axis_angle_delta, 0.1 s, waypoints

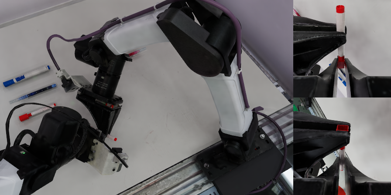R 188 -22 76, -47 63 -62, 37 -50 -79, 8. L 224 17 76, 39 -56 -73, -44 58 -68, 12. Camera -110 6 718, 45 -23 -86, -46 -89 0

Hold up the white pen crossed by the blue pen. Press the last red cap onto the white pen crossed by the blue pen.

right position: -0.4 -0.3 0.0; rotation: -0.53 0.72 0.45 1.3; gripper: 0.0
left position: 0.2 0.4 0.0; rotation: 0.40 -0.02 0.91 1.2; gripper: 3.4
